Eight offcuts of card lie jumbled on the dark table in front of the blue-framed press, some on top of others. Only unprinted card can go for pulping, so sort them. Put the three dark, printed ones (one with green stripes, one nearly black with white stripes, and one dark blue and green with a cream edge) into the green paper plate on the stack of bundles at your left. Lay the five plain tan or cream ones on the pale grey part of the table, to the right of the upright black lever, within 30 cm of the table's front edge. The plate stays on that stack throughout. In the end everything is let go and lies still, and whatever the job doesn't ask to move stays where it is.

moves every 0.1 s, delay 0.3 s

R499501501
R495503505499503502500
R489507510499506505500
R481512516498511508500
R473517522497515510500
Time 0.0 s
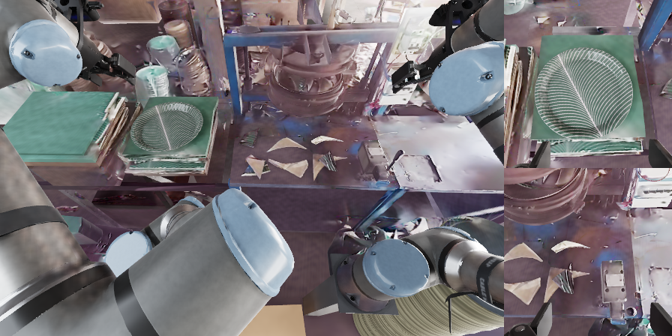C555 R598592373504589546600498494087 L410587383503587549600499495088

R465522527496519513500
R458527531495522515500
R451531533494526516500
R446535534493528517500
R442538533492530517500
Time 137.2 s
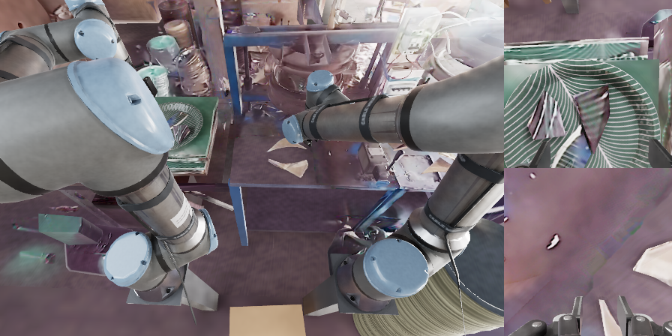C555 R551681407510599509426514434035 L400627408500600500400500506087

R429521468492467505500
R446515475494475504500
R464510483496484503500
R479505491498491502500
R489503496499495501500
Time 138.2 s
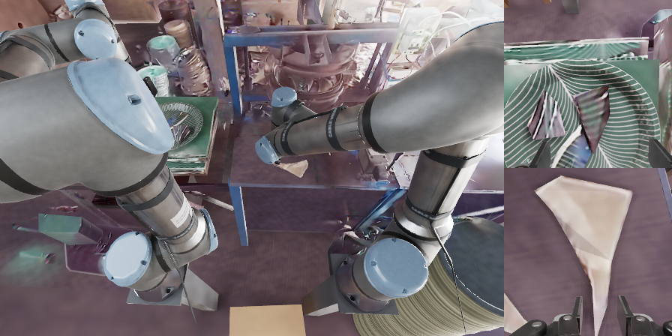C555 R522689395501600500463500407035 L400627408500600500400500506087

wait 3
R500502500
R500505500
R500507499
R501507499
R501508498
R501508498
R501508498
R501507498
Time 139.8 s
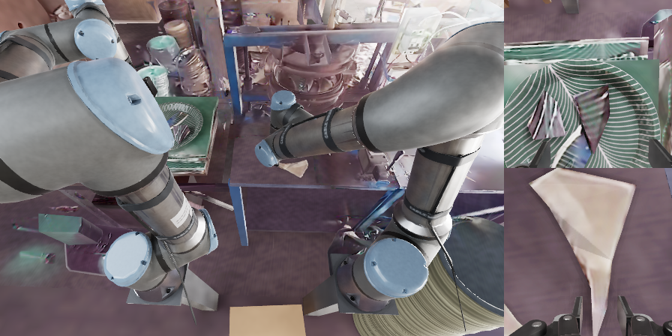C555 R522692395500600500463500407035 L400627408500600500400500506087

R501505499
R501505499
R501505499
R501505499
R501505499
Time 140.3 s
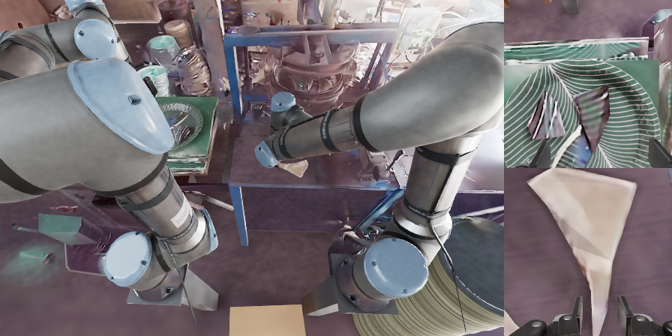C555 R522694395500600500463500407035 L400627408500600500400500506087

R501504499
R501504499
R501504499
R501504499
R501503499
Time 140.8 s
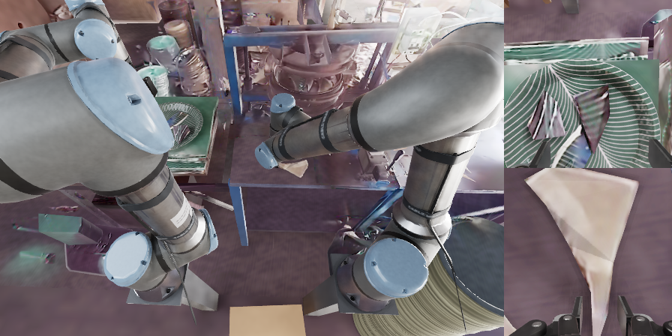C555 R522695395500600500463500407035 L400627408500600500400500506087

R501503499
R501502499
R501501499
R501501499
hold
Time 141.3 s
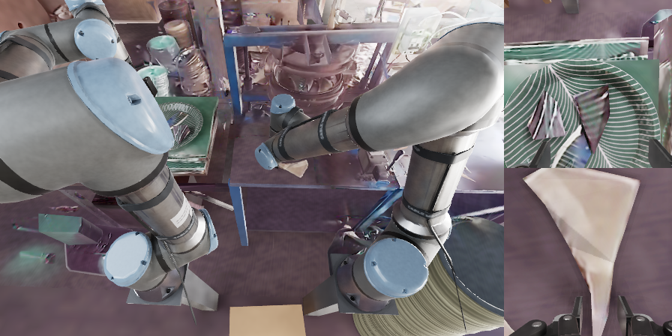C555 R522696395500600500463500407035 L400627408500600500400500506087

hold
R501500499500500500464
R500500500500500500464
R500500500500500500464
hold
R500499500500500501478
R500499500500500501483
R501492500500500500483
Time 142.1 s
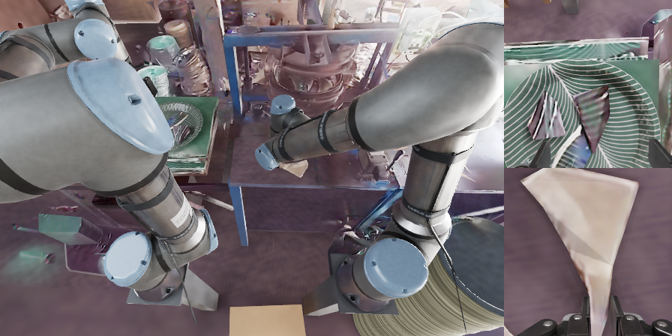C555 R522696394501600500463500407017 L400627408500600500400500506087

R503486500500500500483
R511472501
R518461502
R530447503500507500490
R540437503500514500490
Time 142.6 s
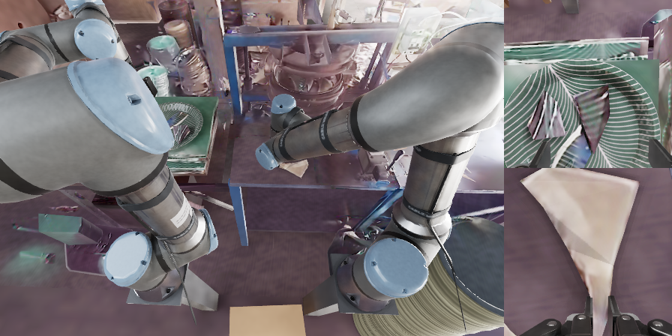C555 R522694394500600500463500407017 L400627408500600500400500506087

R550431504500521500490
R556428504500525500490
R544444503500521500490
R547445502500521500490
R549444502500522500490
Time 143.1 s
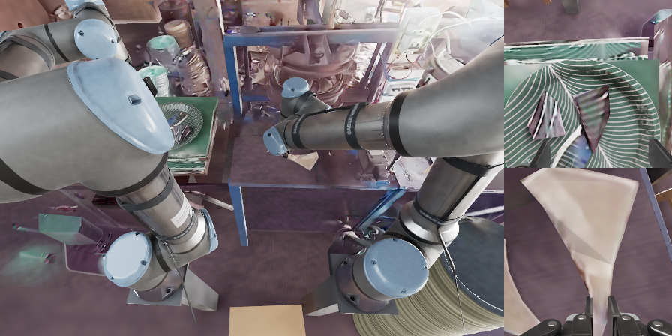C555 R533677395500600500452500412017 L400627408500600500400500506087

R556439503500525500490
R561435503501527500490
R548449503501521500490
R550448502500522500490
R553447503500522500490
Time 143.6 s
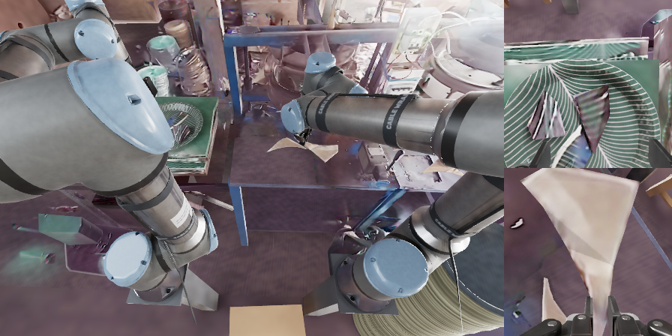C555 R548659396500600500433500426017 L400627408500600500400500506087

R559442503500525500490
R564437504500527500490
R550451502500521500490
R552449502500522500490
R554448502500522500490
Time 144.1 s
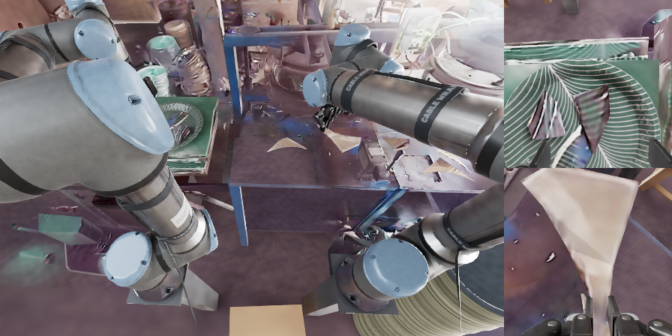C555 R565643397500600500417500445017 L400627408500600500400500506087

R560443503500525500490
R565439503500527500490
R551452502500521500490
R552451502500521500490
R554449502500522500490
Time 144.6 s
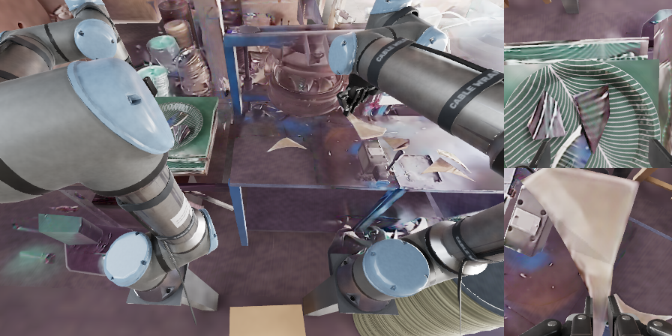C555 R581627398500600500406500467017 L400627408500600500400500506087

R543460502500518500490
R531471501500513500490
R519483500500508500490
R510491500500504500490
R505496500
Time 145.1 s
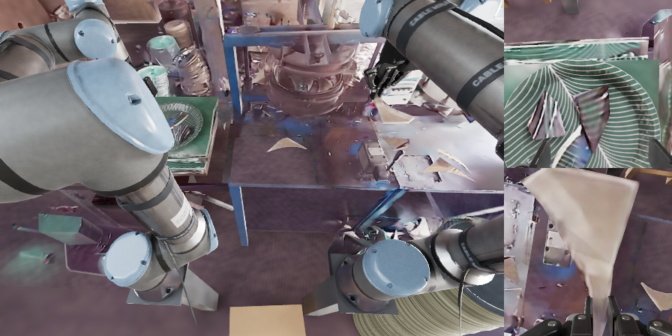C555 R596613399500600500401500487017 L400627408500600500400500506087

R502498500
hold
hold
hold
hold
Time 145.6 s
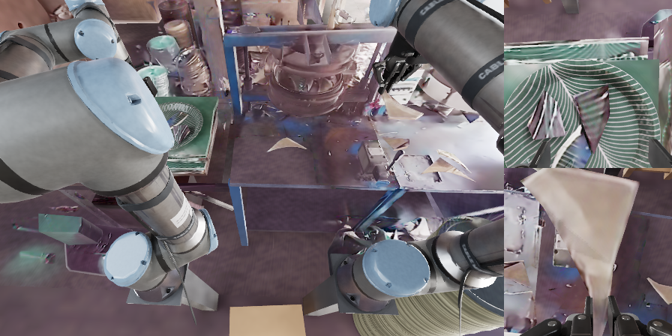C555 R599611399500600500400500491017 L400627408500600500400500506087

R504506504500501500490
R517521514500506500490
R537545527500513500490
R562573537500521500490
R588601542500528500490
R575586533500524500490
R593603526500528500490
R570578515500520500490
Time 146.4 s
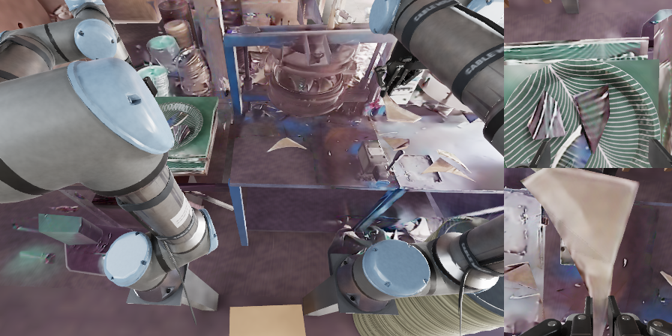C555 R609622406500600500400500503017 L400627408500600500400500506087

R587597508500525500490
R601612497500529500490
R584593494500524500490
R591603483500526500490
R565575484500519500490
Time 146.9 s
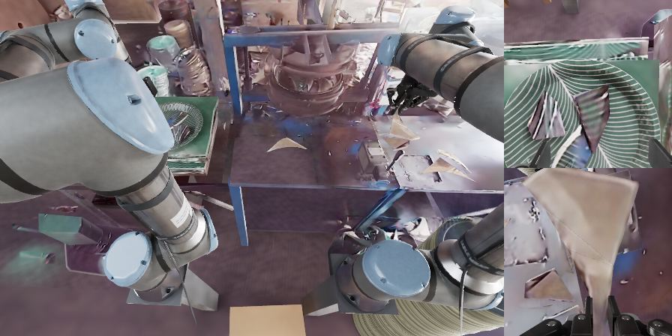C555 R634651412500600500404500529017 L400627408500600500400500506087

R568580476500520500490
R564576472500519500490
R554565473500516500490
R539547479500512500490
R523529486499507500490
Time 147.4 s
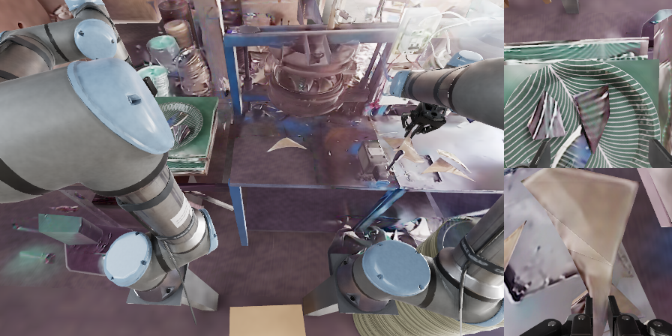C555 R658677407500600500414500551017 L400627408500600500400500506087

R512516492499504500490
R506508496
R503504498
R502502499
hold
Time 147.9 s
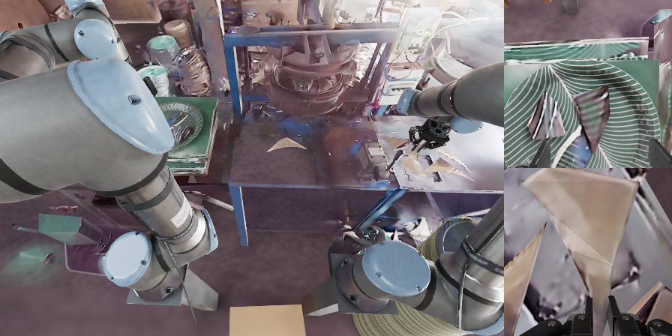C555 R667689402500600500420500559017 L400627408500600500400500506087

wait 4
R499505500
R499510500
R499514500
R499517499
R499515499
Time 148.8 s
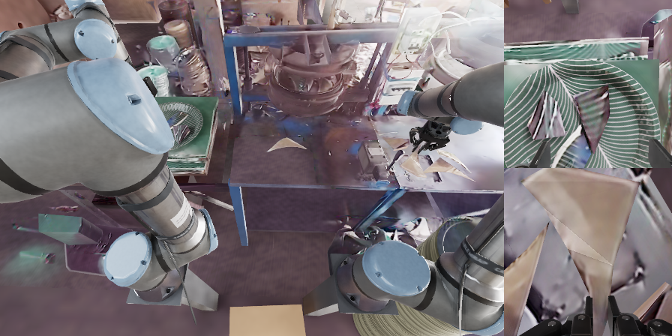C555 R668690402500600500420500560017 L400627408500600500400500506087

R499513499
R499509499500500500519
R499507499500500500519
R499504499500500500519
R499502499500500500519
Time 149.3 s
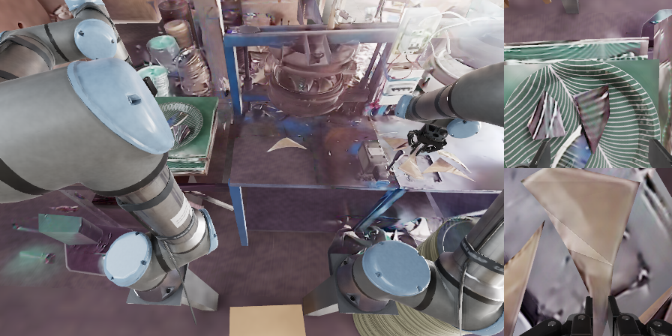C555 R668694402500600500420500560017 L400627408500600500400500506087

R499495499500500500512
R498488499
R495472498
R493457498
R487444497501491500500
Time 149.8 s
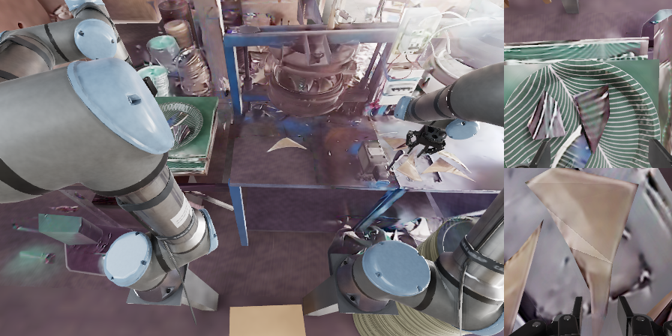C555 R668694402500600500420500560036 L400627408500600500400500506087

R482436496501483500500
R484449497501484500500
R487464498501487500500
R492479499501492500500
R495488500501496500500
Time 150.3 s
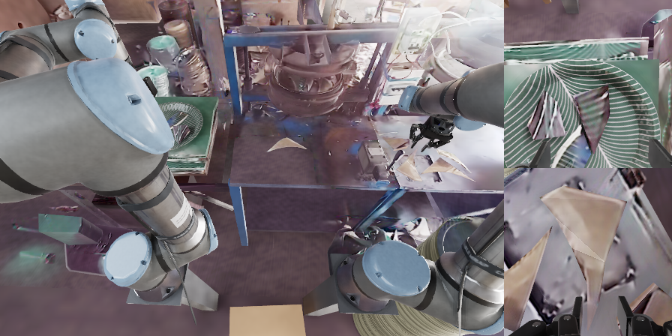C555 R665680401500600500416500553036 L400627408500600500400500506087

R497494500
R498497499
R498499499
hold
hold
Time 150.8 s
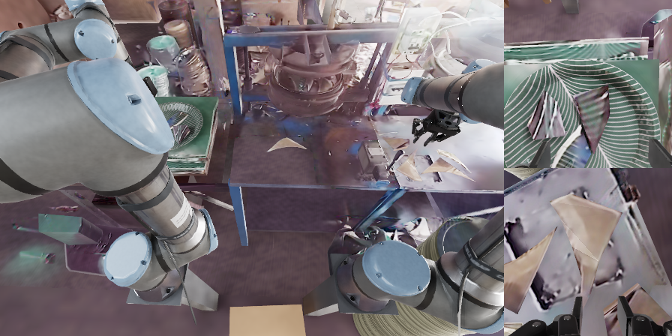C555 R663675401501600501412500548036 L400627408500600500400500506087

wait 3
R485495502500495500500
R447483505501482500500
R396469503502464501500
R403471502502467501500
R370465492503454501500
R401474490502465500500
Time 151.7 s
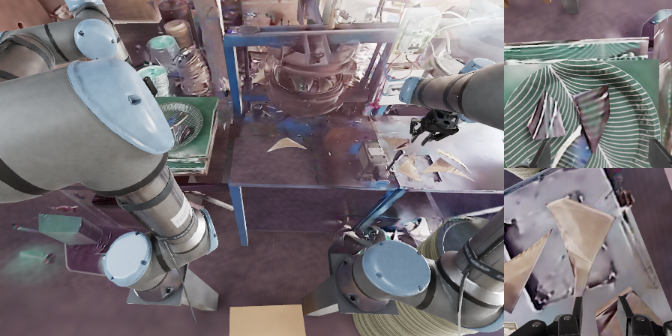C555 R656673402500600502408500540036 L400627408500600500400500506087

R382472478503456500500
R381474468503453500500
R406480472503462501500
R423485473502468501500
R452492481502479501500
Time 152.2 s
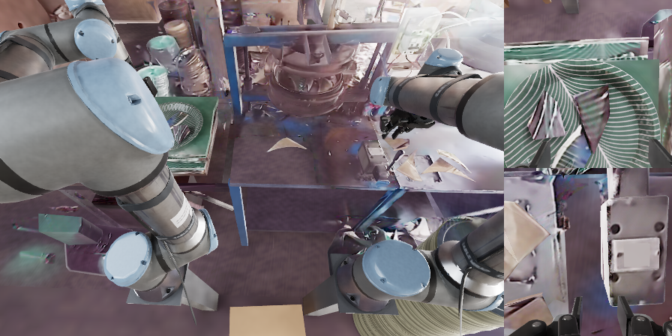C555 R620663399498600504400498498036 L400627408500600500400500506087

R471495488501487500500
R485498493501493500500
R493499497500497500500
R497499499
hold
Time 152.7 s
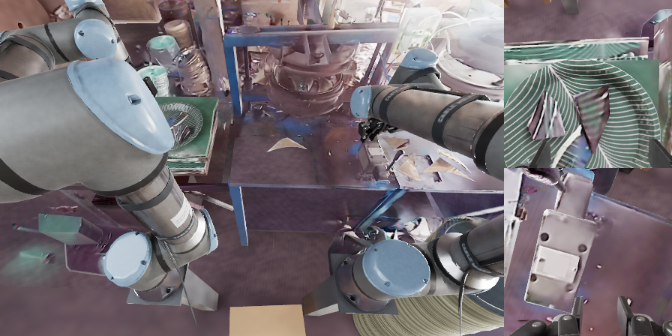C555 R602660393496600505404498471036 L400627408500600500400500506087

hold
hold
hold
R491505509501496500500
R466521529501485500500
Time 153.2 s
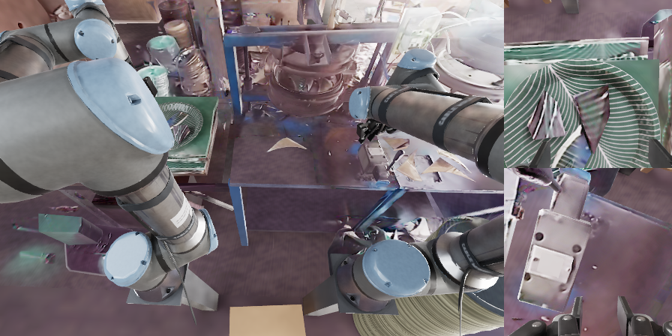C555 R601659393496600505405498470036 L400627408500600500400500506087

R430545553502471500500
R392570570503457500500
R405562559503463500500
R386575556503458501500
R415557537503469501500
R408562532503467501500
R421554523502472501500
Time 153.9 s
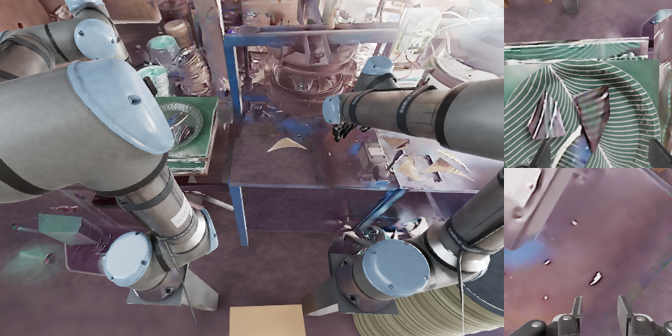C555 R578674409494600506419499441036 L400627408500600500400500506087

R441541515502479500500
R462527509501487500500
R479516504501493500500
R490508502500497500500
R496504501
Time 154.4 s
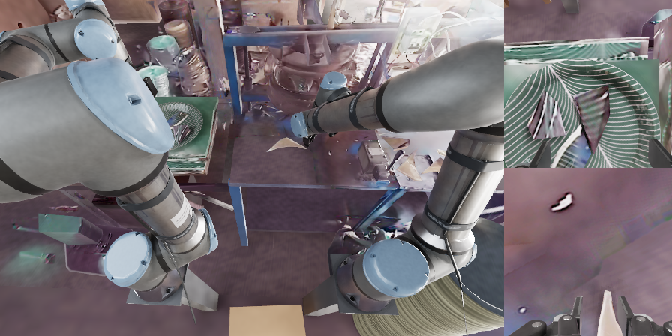C555 R554690417492599506440500420036 L400627408500600500400500506087

R498503501
hold
hold
hold
hold
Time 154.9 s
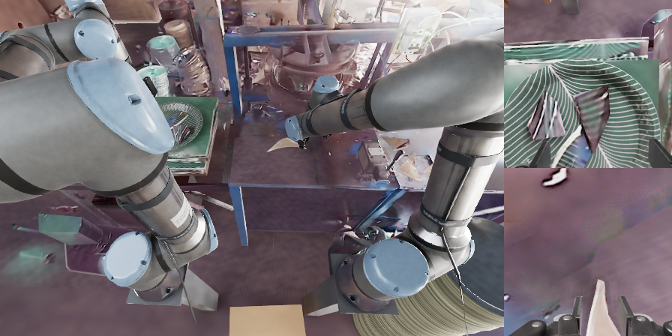C555 R552692418492599506442500418036 L400627408500600500400500506087

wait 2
R501501500
R500503500
R500504500
R500505500
R500506499
R500506499
R500506499
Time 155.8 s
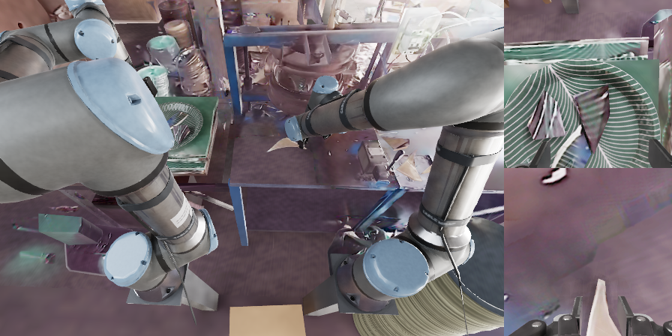C555 R552692418492599506442500418036 L400627408500600500400500506087

R500506499
R500506499
R499505499
R499505499
R499505499
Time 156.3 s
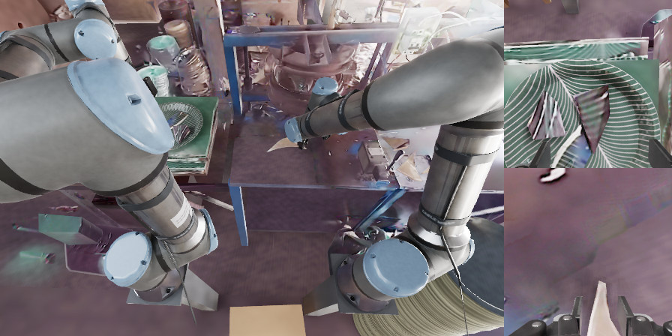C555 R552694418492599506442500419036 L400627408500600500400500506087

R499505499
R499505499
R499505499
R500505499
R500505499
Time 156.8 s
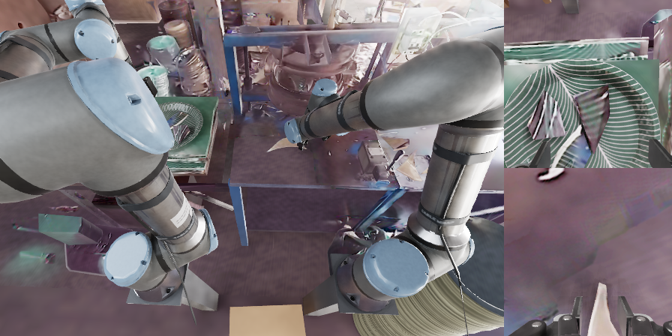C555 R552695418492599506442500419036 L400627408500600500400500506087

R500504499
R500503499
R500502499
hold
hold
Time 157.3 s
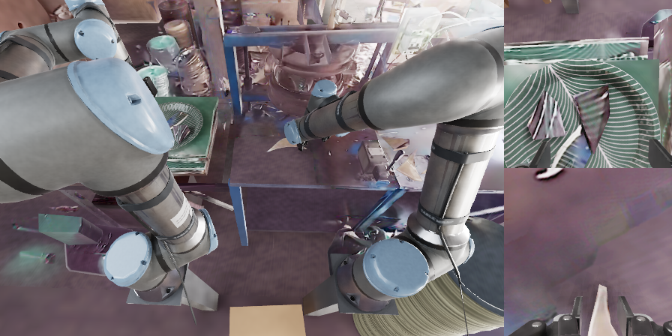C555 R551696418492599506442500419036 L400627408500600500400500506087

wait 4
R500500500500499500464
R500500500500499500464
R500500500500499500464
hold
R500499500500500500478
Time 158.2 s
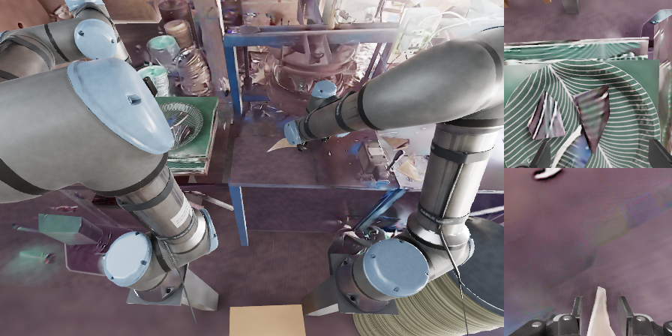C555 R551696418492599506442500418035 L400627408500600500400500506087

R500499500500500500485
R501493500500500500485
R502486499500500500485
R507471496
R512458493
R522444487501507500490
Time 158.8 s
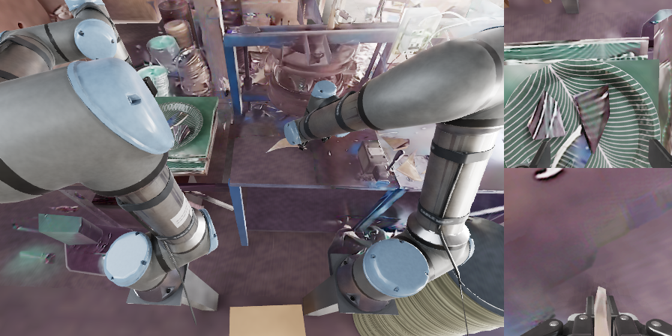C555 R552696418492600506443500418015 L400627408500600500400500506087

R530435482501513500490
R539430476500518500490
R545428472500522500490
R549429469500524500490
R539446476500519500490
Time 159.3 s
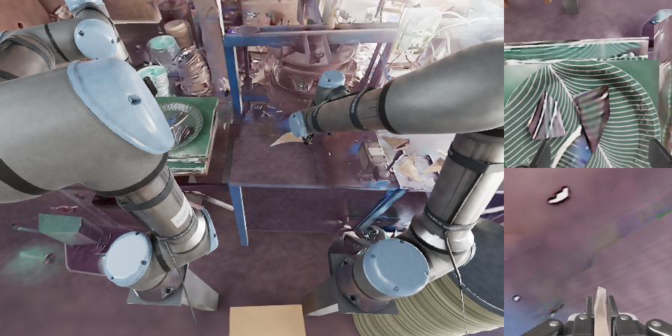C555 R557681414492599507438500422015 L400627408500600500400500506087

R540447474500519500490
R543447473500519500490
R548443470500521500490
R539454476500517500490
R528468483500512500490
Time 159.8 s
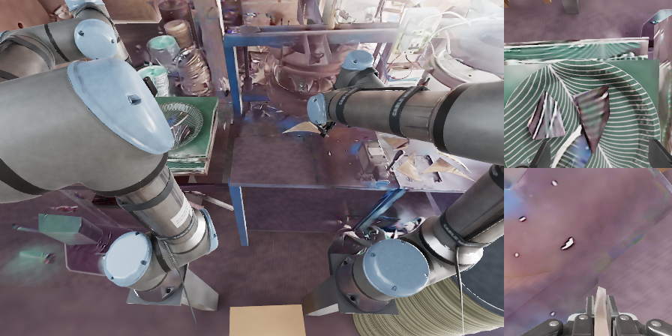C555 R569663406493599508423500436015 L400627408500600500400500506087

R516480490501507500490
R508490495501504500490
R504494498
R503497499
R502499499
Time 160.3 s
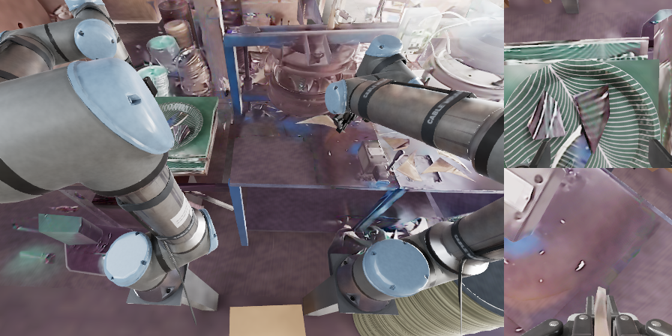C555 R578652400495599509415500448015 L400627408500600500400500506087

hold
hold
hold
hold
hold
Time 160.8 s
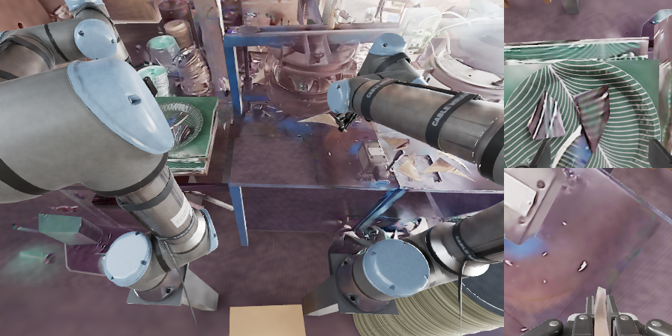C555 R579651400495599509414500449015 L400627408500600500400500506087

R506502504500501500490
R524507514500505500490
R554515525500511500490
R590525537500518500490
R629536541500524500490
R611531533500520500490
R637541526500524500490
R603531516500518500490
R631542507500522500490
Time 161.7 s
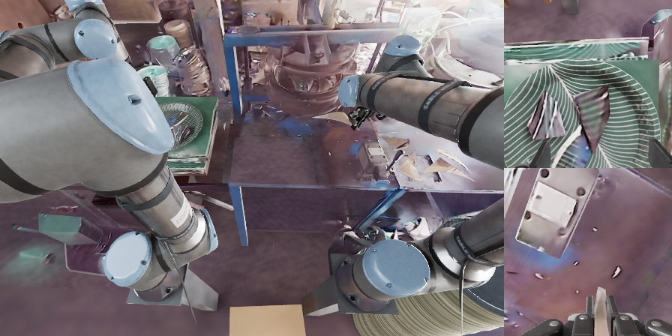C555 R602658409497599510407501463015 L400627408500600500400500506087

R600532503500517500490
R628543492500521500490
R598534491500516500490
R620543480500519500490
R629548469500520500490
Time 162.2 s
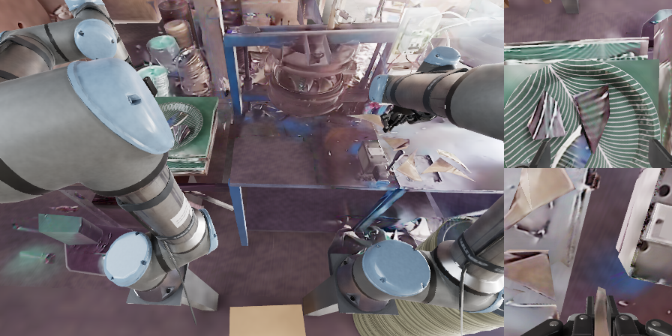C555 R637669412499599510401501483015 L400627408500600500400500506087

R604540472500516500490
R599539467500515501490
R576531471500512501490
R553522479501508501490
R533514487501505500490
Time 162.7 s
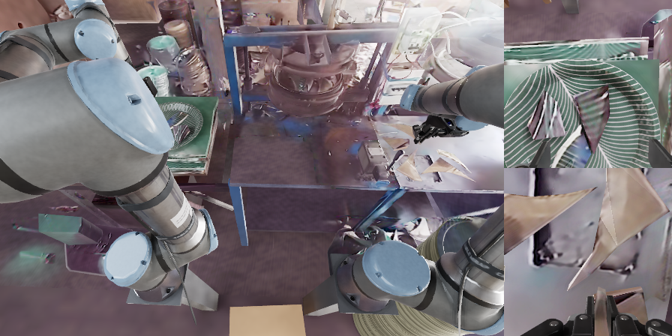C555 R672682405501600510400501502015 L400627408500600500400500506087

R518508493
R509504497
R504501499
R502501500
hold
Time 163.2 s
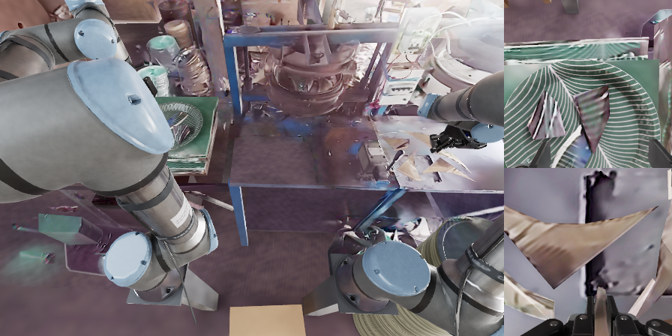C555 R685687400501599510400500509015 L400627408500600500400500506087

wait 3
R499504501
R499510500
R499515500
R499519500
R499520499
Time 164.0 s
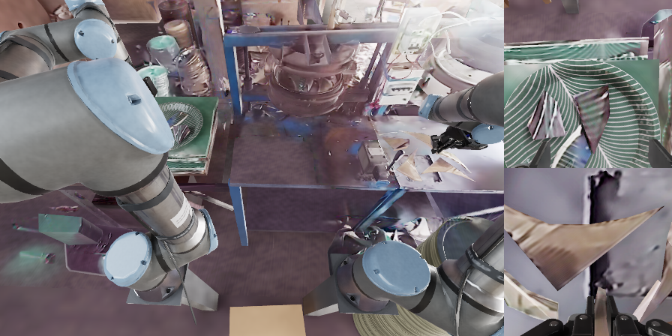C555 R685688400502599511400501509015 L400627408500600500400500506087

R499520499
R499517499
R499513499
R499509499499500500516
R499506499499500500516
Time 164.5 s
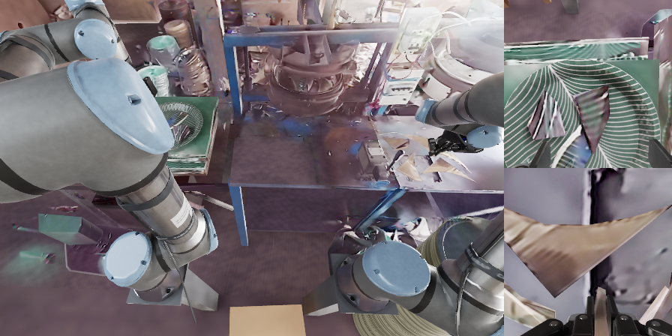C555 R685693400502599511400501509015 L400627408500600500400500506087

R499504499499500500516
R499502499500500500516
R499494499500500500510
R499487498
R498472494
